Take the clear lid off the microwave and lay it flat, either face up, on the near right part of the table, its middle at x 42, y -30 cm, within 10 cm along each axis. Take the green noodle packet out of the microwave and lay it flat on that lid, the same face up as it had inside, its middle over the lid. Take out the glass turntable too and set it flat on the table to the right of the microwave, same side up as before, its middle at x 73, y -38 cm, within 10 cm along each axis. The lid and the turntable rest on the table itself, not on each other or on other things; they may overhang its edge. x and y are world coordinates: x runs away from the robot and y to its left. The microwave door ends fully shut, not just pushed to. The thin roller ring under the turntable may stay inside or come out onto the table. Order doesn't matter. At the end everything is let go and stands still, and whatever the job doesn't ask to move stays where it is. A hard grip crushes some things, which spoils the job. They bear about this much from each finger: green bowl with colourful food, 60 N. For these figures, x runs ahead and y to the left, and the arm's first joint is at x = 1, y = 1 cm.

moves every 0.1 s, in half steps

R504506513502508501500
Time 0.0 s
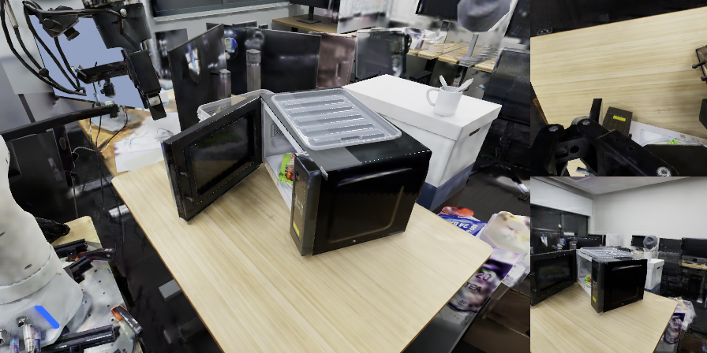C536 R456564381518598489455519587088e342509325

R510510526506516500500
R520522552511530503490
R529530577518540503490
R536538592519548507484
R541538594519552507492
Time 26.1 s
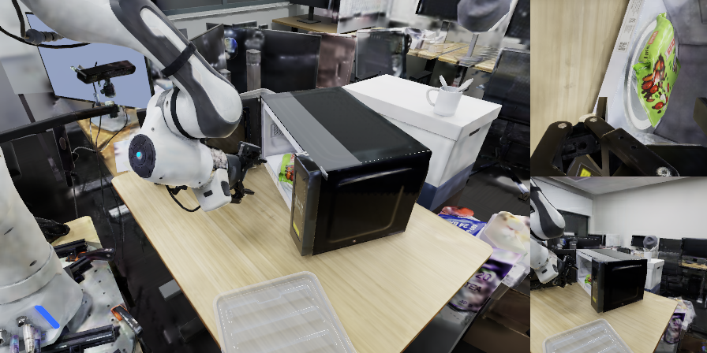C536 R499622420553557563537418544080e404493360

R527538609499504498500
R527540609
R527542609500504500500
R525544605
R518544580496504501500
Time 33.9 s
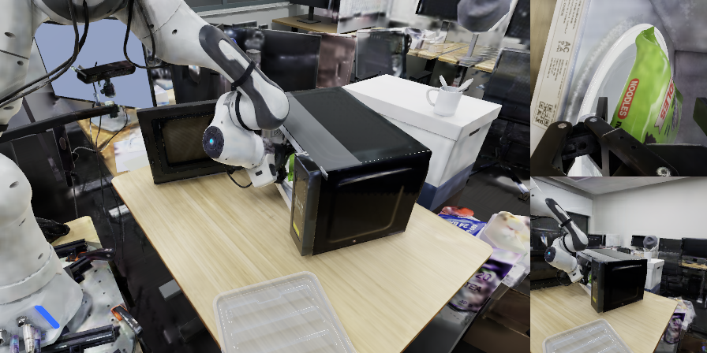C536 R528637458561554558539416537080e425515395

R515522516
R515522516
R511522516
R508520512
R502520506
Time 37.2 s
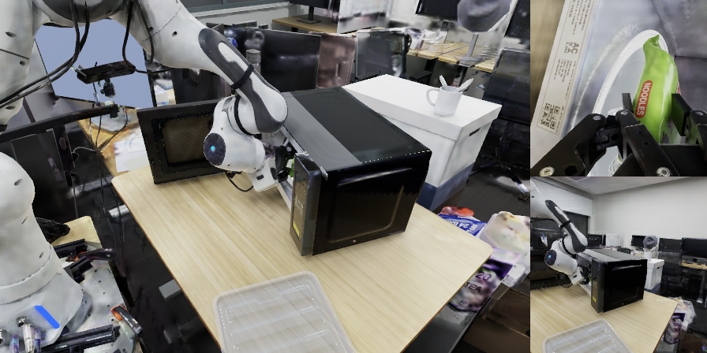C536 R527638458560552561536414537039e424516397

R472458483506500492461e468464478
R480460489507500494462
R483460493508502493462
R486460494509502495463
R486460494509502495490
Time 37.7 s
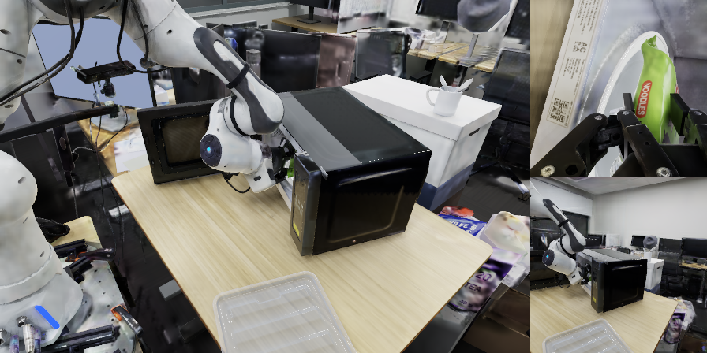C536 R525638457560551562535414538038e422514397

R488460495507502496490
R495462497507502494490
R502462501507502494490
R507468504505500494490
R509480503
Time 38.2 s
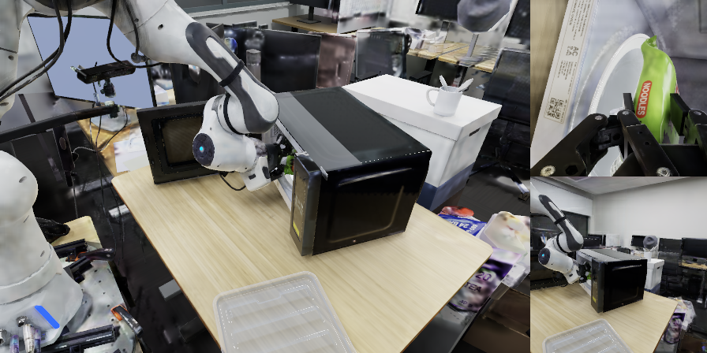C536 R523633456561549563534413534038e420511394

R509492503
R507504502
R504508501
R504508501
R504510501
R504508501
R504508501
R504508501
R504508501
R505508503
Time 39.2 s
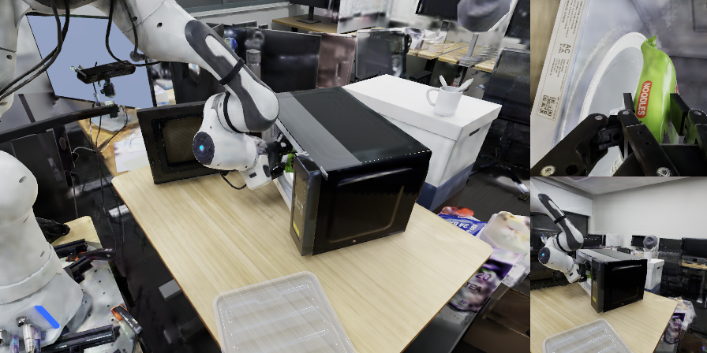C536 R523632456561548563534412534037e420511394

R503506503
R504504505
R504500505
R504498505
R503498503
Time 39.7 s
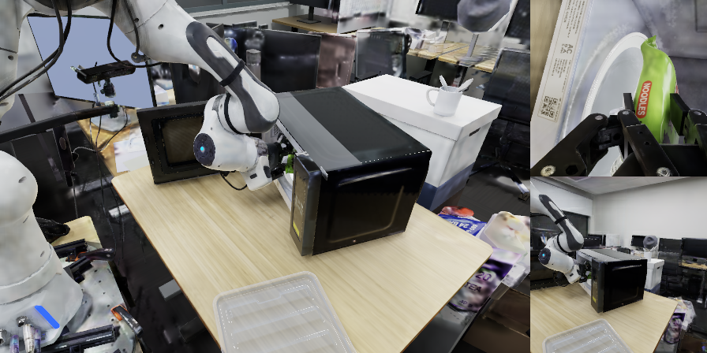C536 R523633456561548563533412534037e420511394

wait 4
R488494495
R474488491500496500490
R447480478500490500490
R421474467500484500490
R397464458502480499490
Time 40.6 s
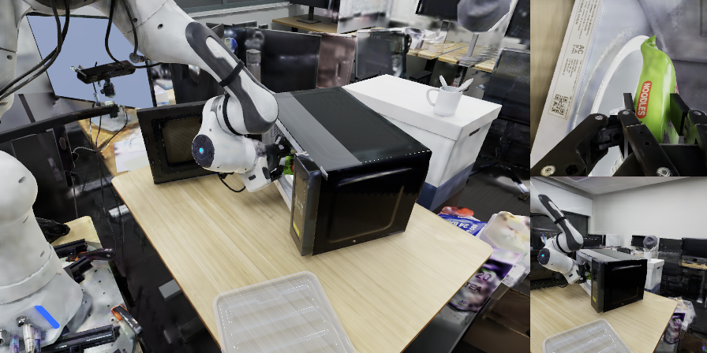C536 R520634455559549564532413537037e420510392

R384460454504478499490
R376458450506476498490
R374462448506476498490
R374466444506476500490
R378470443506476500490
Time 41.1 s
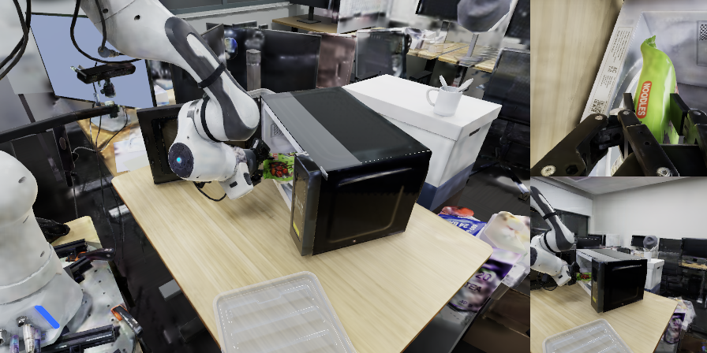C536 R503632447550550571527413542037e415502383

R380470442508476500490
R386468434508478500490
R393466428508480500490
R397464422508480500490
R409462414508484500490
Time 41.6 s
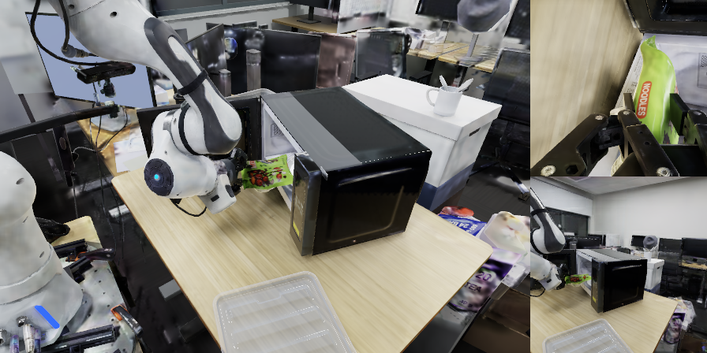C536 R489633436540551576522414546037e411497372

R420460409510486499490
R426460407510488499490
R438458404510490499490
R444458404510494499490
R451458406510494499490
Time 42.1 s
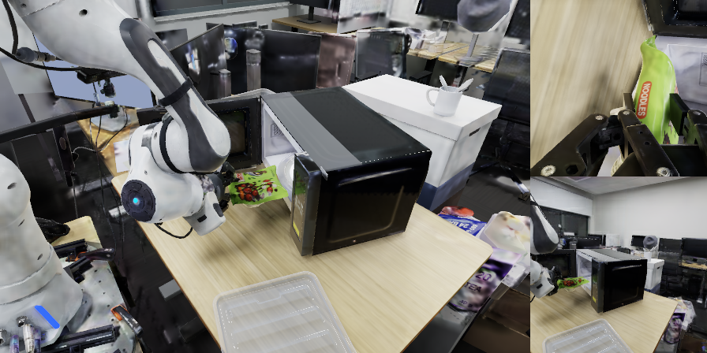C536 R482631418535552578519415548037e407493359

R455458407510496499490
R458460410513498500490
R459462412513500500490
R466464416513502502490
R471468419513504502490
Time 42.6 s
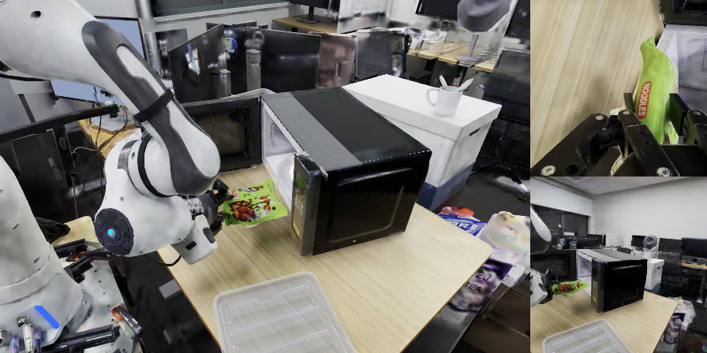C536 R481629398535553578518415550037e402492347

R476468421513504502490
R485474423513508502490
R492478425513510502490
R497480428513512502490
R506486431513514502490
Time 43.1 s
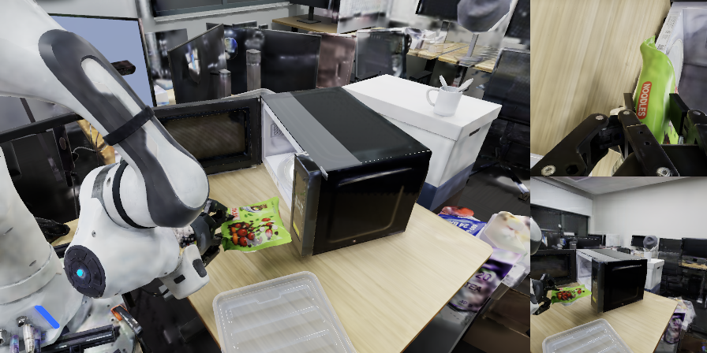C536 R483628379540552576520414548036e400492342

R517490432513516502490
R525496430511516503490
R530506426509516503490
R533514423508516506490
R533520423506516507490
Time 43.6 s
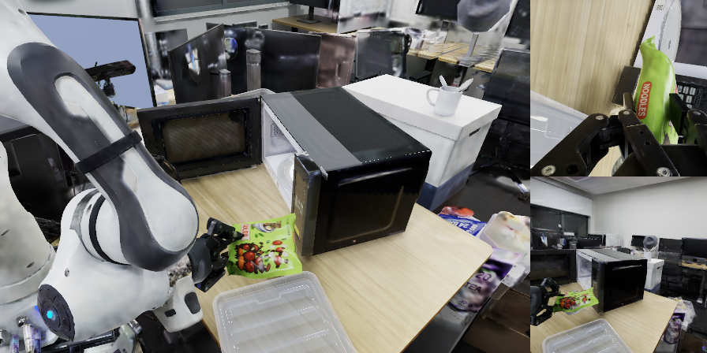C536 R489626364550548572524412541036e403492342

R537524422504516507490
R539524421506518507490
R545522420506520505490
R546534424506520505490
R546546425506518505490
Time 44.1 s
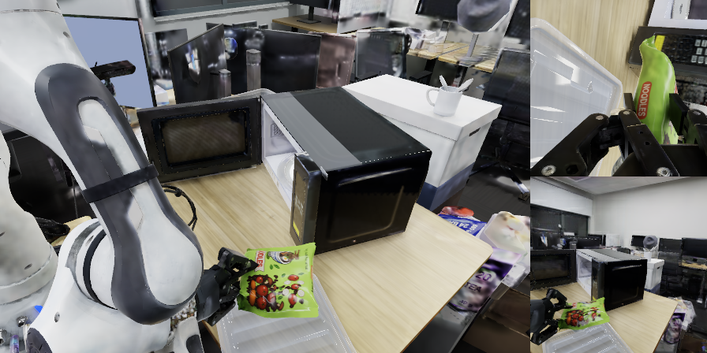C536 R497630348557548567528412539036e417496348

R544554432506514505490
R532548455506510505490
R527552465503506503490e594554520
R524548476e579552512
R525540478
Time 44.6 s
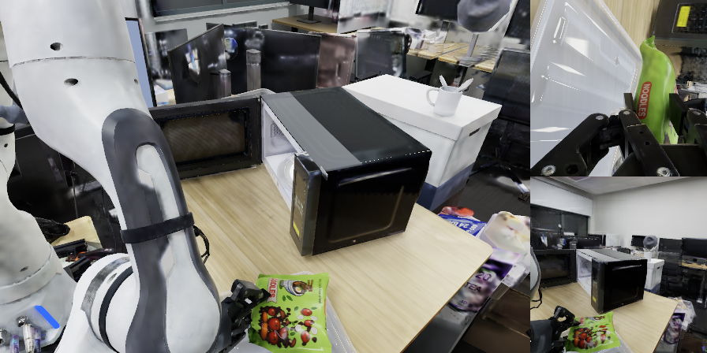C536 R502638340558549565532413537036e433504353

R523532479505504496490
R518528482505504496490
R513524488503504497490
R508522493
R508518498
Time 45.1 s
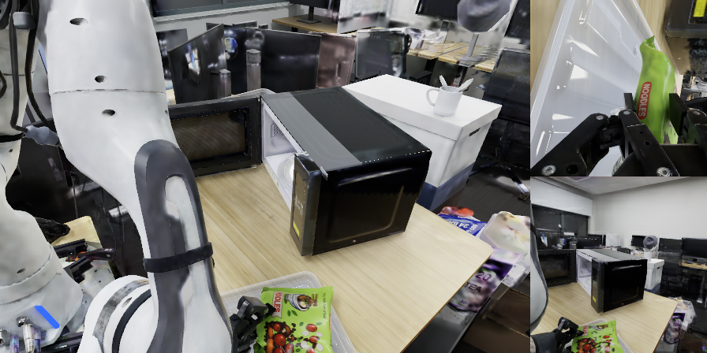C536 R504645337558549565533413537036e442511354

R508512500503504497490
R508510500505504494490
R508510498505504494490
R506506498505504494490
R504502499503504497490
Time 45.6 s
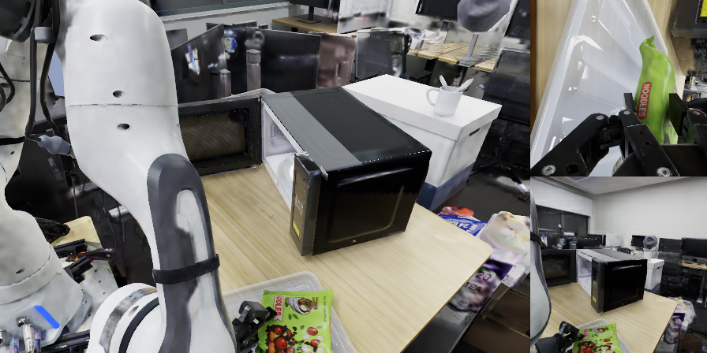C536 R504647337558549566532413536036e445514354

R504498499503504497514
R504498499503504497512
R504498499503504497512
R502498499503504497509
hold
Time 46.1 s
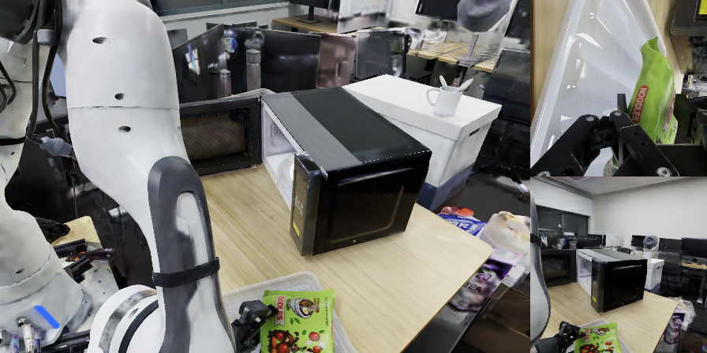C536 R505647337558548566532412535048e446514354

hold
hold
hold
hold
hold
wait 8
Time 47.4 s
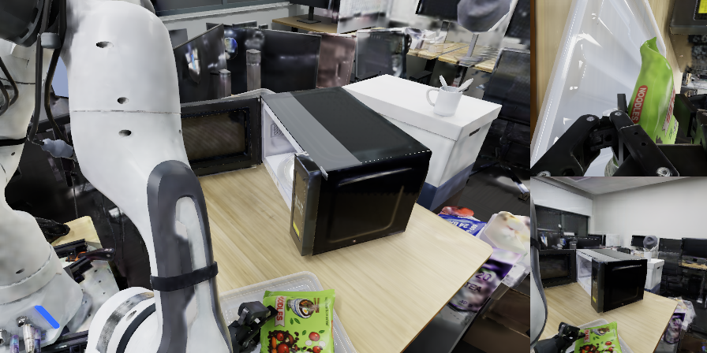C536 R505648336559547565532412535048e446515354

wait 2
R494490495
R488482487
R470460478
R454442472
R434414497499498502500
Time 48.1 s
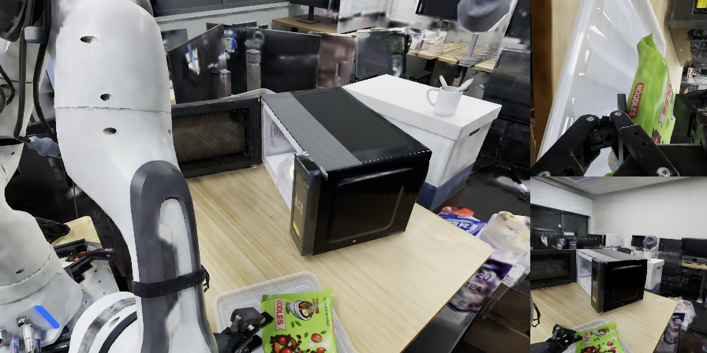C536 R501645331561547564532412535048e443512352

R422392526
R443402567497500505491
R468422602497504509491e286386449
R491440622499504511491
R500454625497502511486
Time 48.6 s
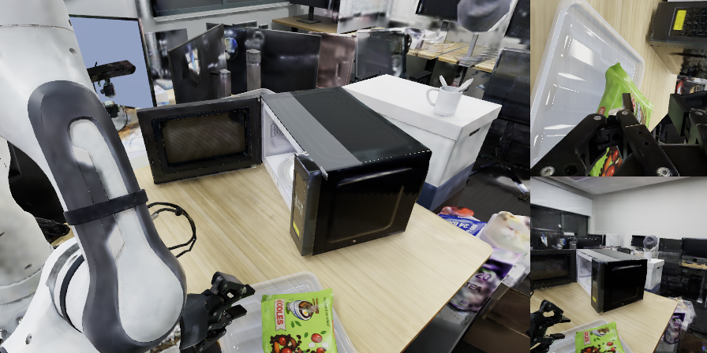C536 R494633341560553560536415538039e418496349

R507460615497504509487
R514464602496506507487
R520468601494508508500
R523472597494508508500
R525476597493506511500
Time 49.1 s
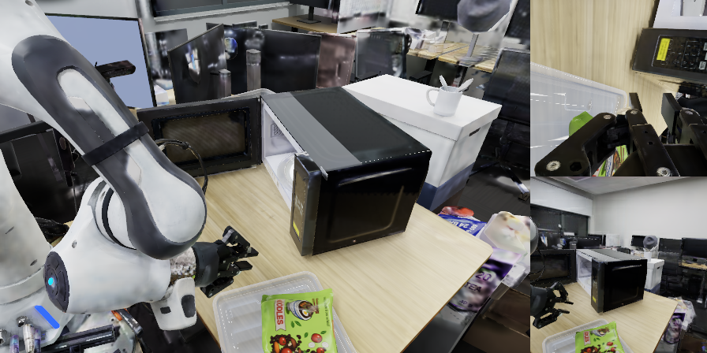C536 R496629361559557557541418540026e402492342

R527482596493504511500
R531486595492504509500
R536486592492506507500
R542488592492506507500
R544494591491504505500
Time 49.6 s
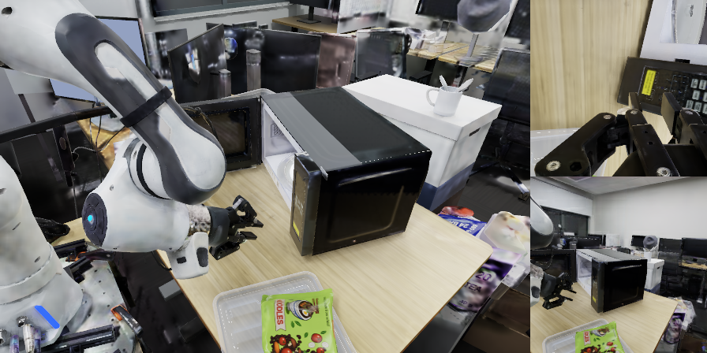C536 R498628380558560554546420539026e402492346

R548500590489504505500
R549508587487502506500
R550516589486502508500
R551520593486502508500
R550520596486504508500
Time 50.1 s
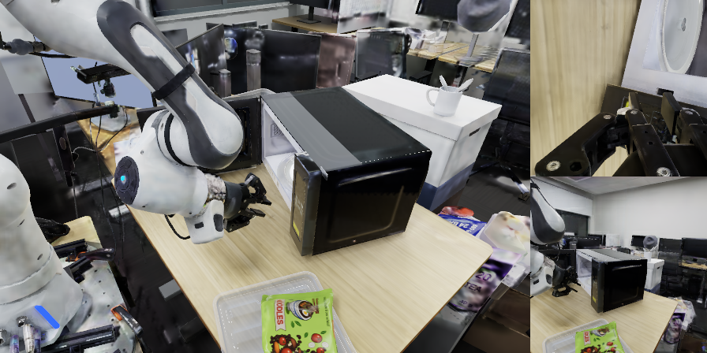C536 R503627396558562552548422540026e406493355

R551522600488504508500
R549520600488504508500
R549520600488506510500
R550520602488506508500
R548520605488506508500
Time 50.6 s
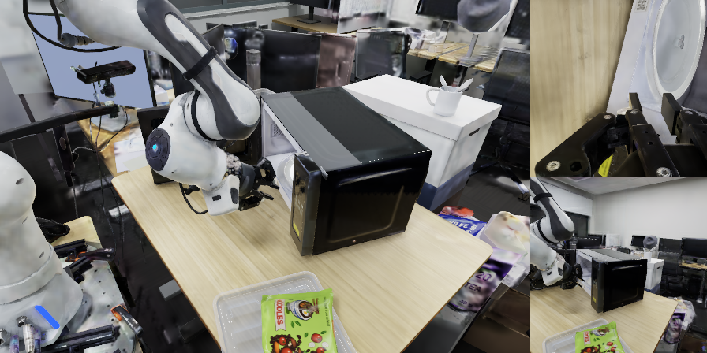C536 R508629413557566549551425542026e410496369

R550524604490506507500
R552528603490506507500e539548595
R553530601490506507500
R559542587491506505500
R566550568493506504500
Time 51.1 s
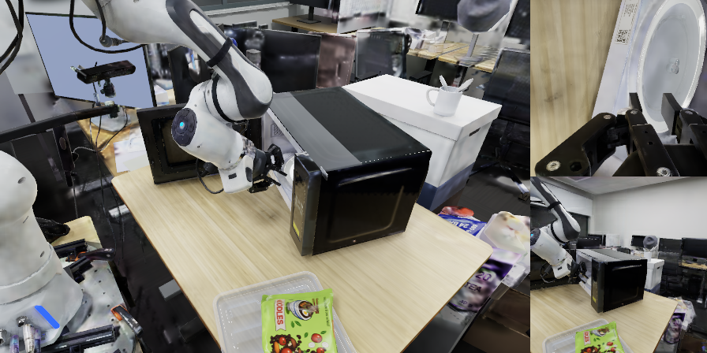C536 R514632431555569547553428544026e415502382

R559546543494506502500
R550544527494506502500
R542538521497504503500
R534528523
R532524524e517532537
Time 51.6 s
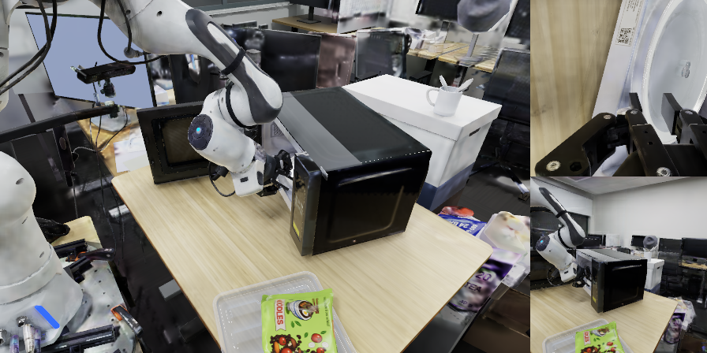C536 R519639434555570545555429545026e420508389

R528520523e513530536
R525520522
R521520523
R520520523
R521520527
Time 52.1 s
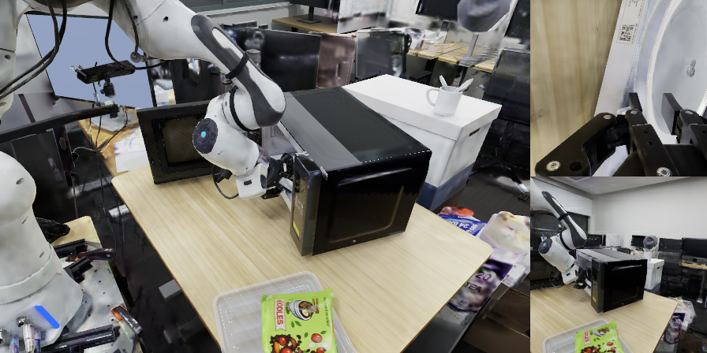C536 R521641434555570544555429544026e421510392

R523520527
R523522529
R523524529
R521524527
R521522527
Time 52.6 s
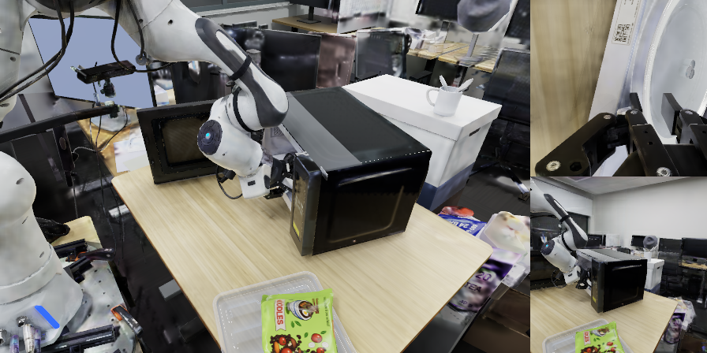C536 R523643436556570544555429543026e422512394

R521520529
R518516526e503528532
R516512525e500524529
R511510524
R511508522
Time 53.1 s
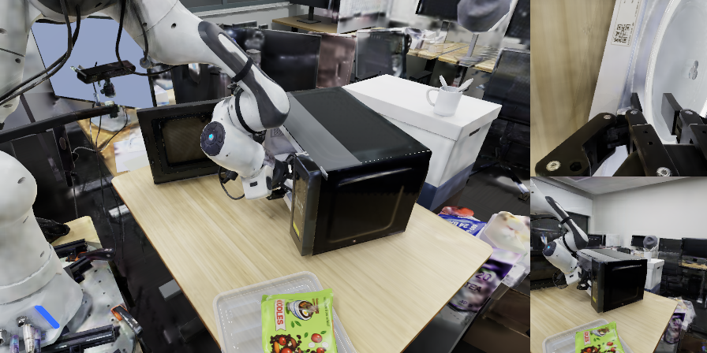C536 R525644437556570544556429543026e422514396

R510506520
R510506520
R509506516
R508506512
R504506505
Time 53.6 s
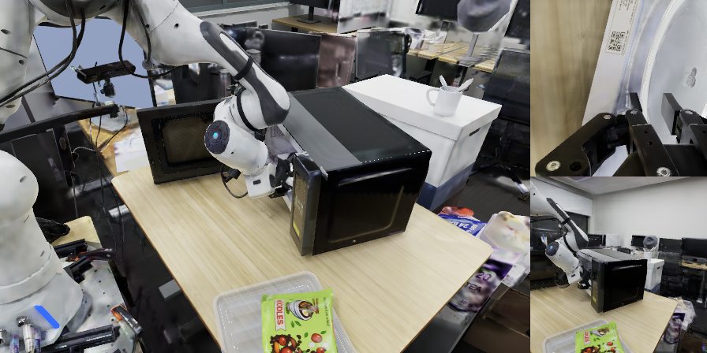C536 R526645440555571545555429544026e422515398

hold
R501500496
R498496494
R499494496
R497496497
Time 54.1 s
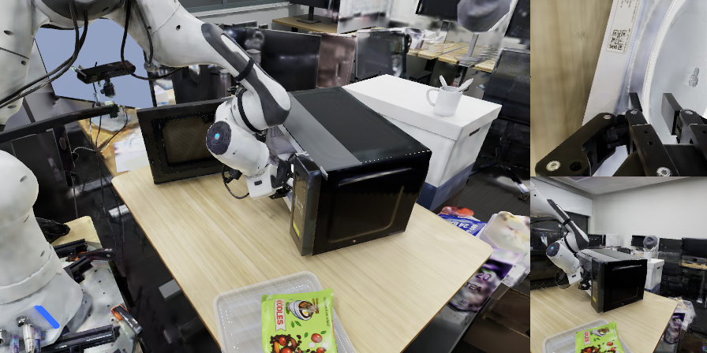C536 R526646439555571544555430545026e423516399

R496496499
R496496499
R496496499
R496496499
R496496499
R503496503
R510498505
R516498510
R518500511
R515502508
R514504506
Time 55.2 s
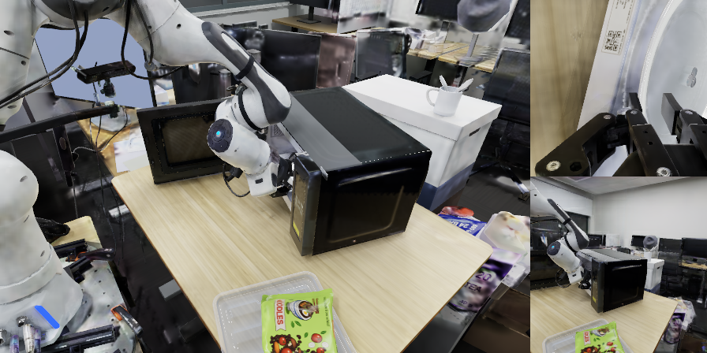C536 R527645440554571544556430545026e423516399

R516504506
R516504506
R514506504499502498492
R511510501499502498492
R505512496499502498483
R504508499501500498490
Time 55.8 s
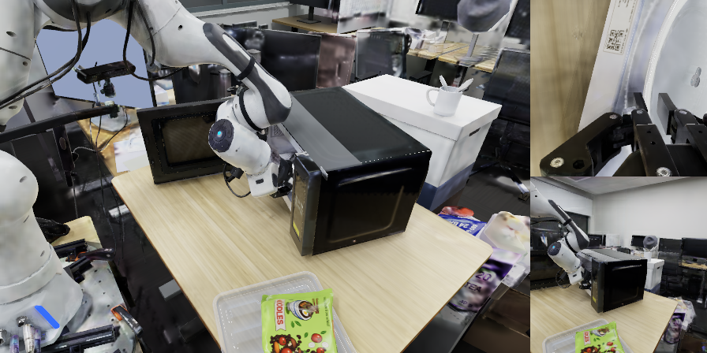C536 R527646440554572543556431545014e423517399

R503506497501500498482
R507502502503500497490
R507500502503500497491
R507500502503500497491
R507500502
R507500502
R507500502
R507500502
R507500502
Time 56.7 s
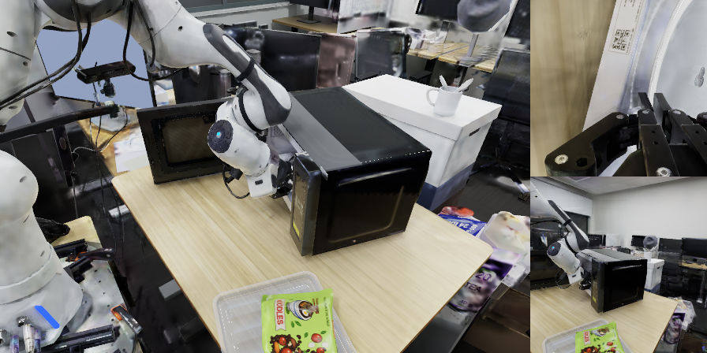C536 R526647439554572543556431546009e423517399

R504492501
R502484499
R491470497
R477458492
R458458485
R444458479
R432462475
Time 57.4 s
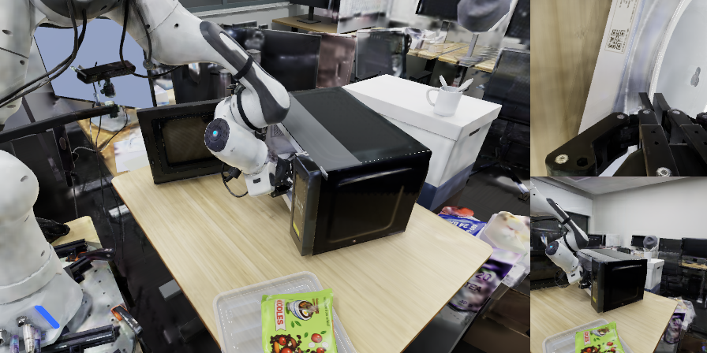C536 R525644439556571543555430545008e422515398

R425470474
R427476478e451456475
R435478484e454462480
R440480487
R445482490
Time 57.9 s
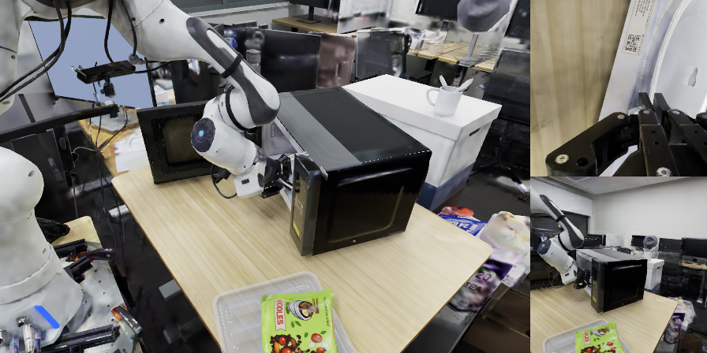C536 R519643436556571543555430545008e417512398

R445486490
R446486487
R448488488
R448488488
R453488489e470476484
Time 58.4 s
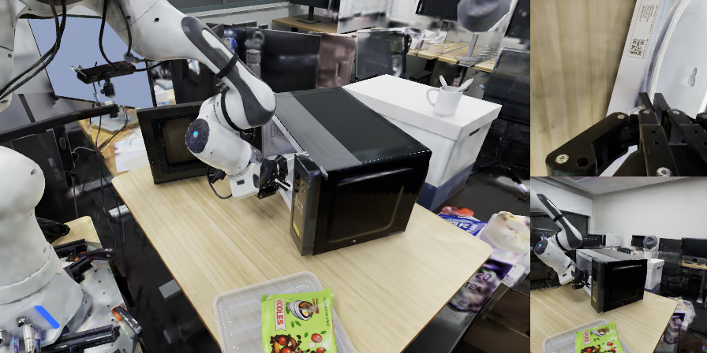C536 R517643435556571543555429545008e415511397

R455488490e473478485
R458490492
R458492494
R460494493
R460494493
